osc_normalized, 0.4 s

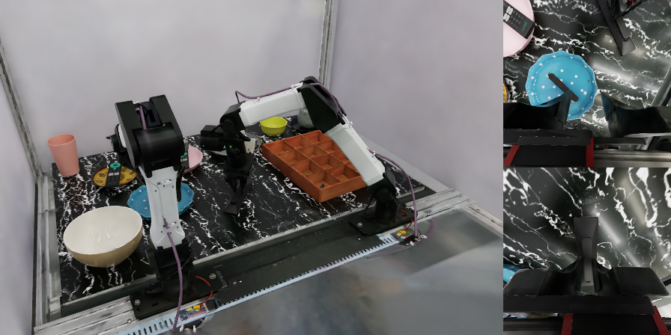R 300 13 33, 26 -25 -93, -66 -75 2, 18. L 298 226 83, 25 -66 -70, -93 -37 1, 61. Camera -633 421 705, 78 -37 -51, -44 -90 0

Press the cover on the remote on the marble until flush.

[0.003, 0.005, 0.020, 0.012, -0.008, 0.000, 0.09, 0.000, 0.000, 0.000, 0.000, 0.000, 0.000, -0.47]
